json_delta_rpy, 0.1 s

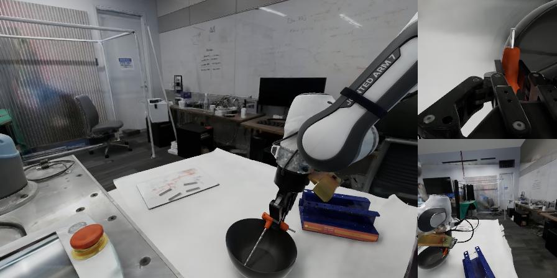R 545 92 72, 7 15 -99, -13 98 14, 21. Camera 319 519 472, 72 -61 -32, -65 -76 -2

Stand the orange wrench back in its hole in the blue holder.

{"arm": {"position": {"x": 0.4, "y": -0.1, "z": 13.3}, "grip": 0.00}}
